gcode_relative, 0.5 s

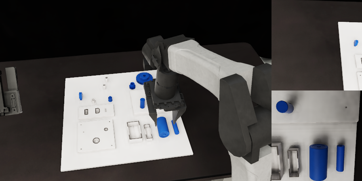R 340 -154 90, 15 -2 -99, -2 -100 1, 50. L 336 249 218, 73 -1 -68, 0 -100 2, 73. Camera -121 10 706, 69 -12 -71, -16 -99 0

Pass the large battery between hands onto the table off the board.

T1 G91 G1 X14.5 Y0.8 Z-29.3 A-0.1 B0.1 C-0.1 S50.2
